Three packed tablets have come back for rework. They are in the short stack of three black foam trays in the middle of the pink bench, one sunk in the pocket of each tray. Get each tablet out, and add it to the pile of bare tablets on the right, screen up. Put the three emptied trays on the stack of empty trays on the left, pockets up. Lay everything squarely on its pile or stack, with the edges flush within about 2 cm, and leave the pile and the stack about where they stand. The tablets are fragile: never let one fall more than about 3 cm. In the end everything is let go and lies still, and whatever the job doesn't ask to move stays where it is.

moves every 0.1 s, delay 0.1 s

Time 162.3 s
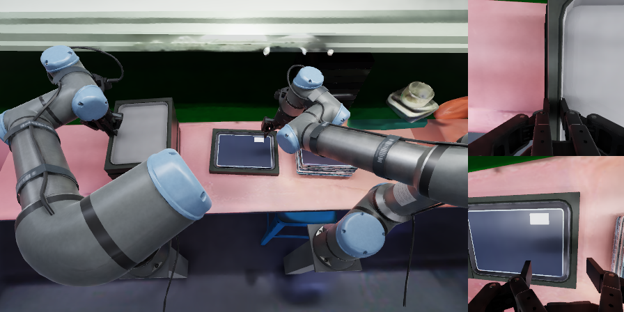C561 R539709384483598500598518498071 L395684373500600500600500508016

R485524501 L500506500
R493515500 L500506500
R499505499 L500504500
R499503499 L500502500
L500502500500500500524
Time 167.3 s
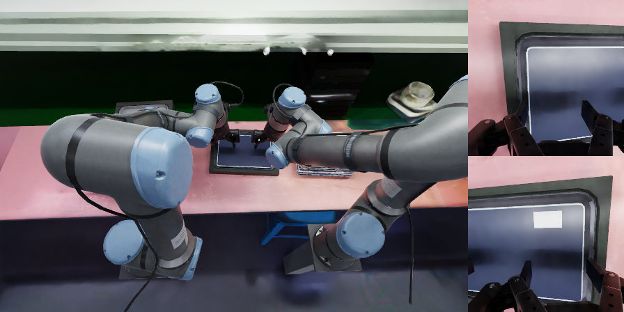C561 R534726383483598501598517496071 L494726384517599500598483495071

R500513499 L500512499
R500511499 L500510499
R501509499 L501509499
R500507500 L501507500
R499506500 L502506499
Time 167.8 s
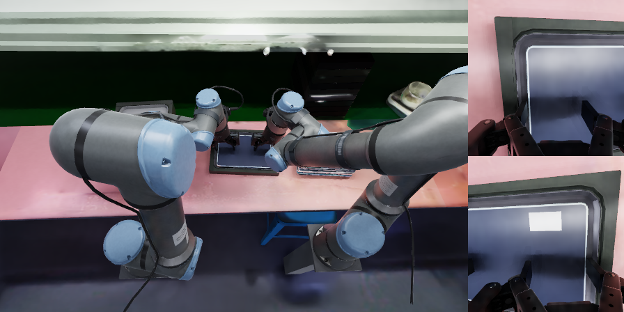C561 R534731383483598501598517496071 L494730384517599500598483495071

R499505500 L502505499
R498504499 L502504499
R498503499 L501503499
R498502499 L502502499
R498500500 L502501500
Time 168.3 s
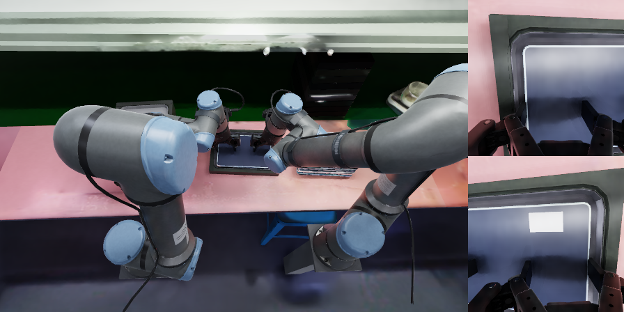C561 R533732383483599501598517496071 L495732384517599500598483495071

R497499500 L503501499
R497497500 L503499500
R496496500 L503498499
R496491500 L503494499
R496488501 L503490500
